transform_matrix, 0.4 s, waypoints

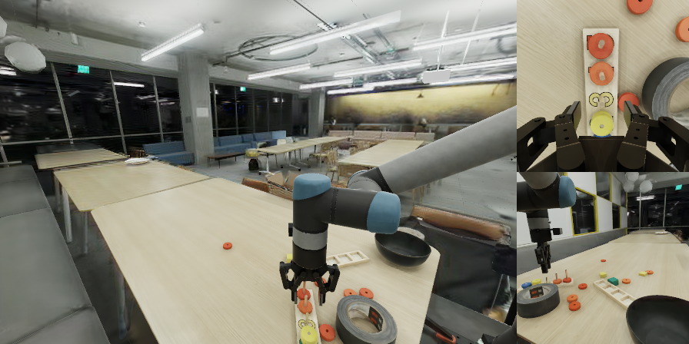R 475 123 87, -2 0 -100, -95 -32 2, 50. Camera 401 542 511, 42 -87 -26, -90 -43 -1
matrix: 0.324 -0.946 -0.024 0.475 -0.946 -0.324 -0.004 0.123 -0.004 0.024 -1.000 0.087; gripper: 0.050

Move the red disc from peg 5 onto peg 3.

matrix: 0.324 -0.946 -0.001 0.500 -0.946 -0.324 -0.002 0.051 0.001 0.002 -1.000 0.081
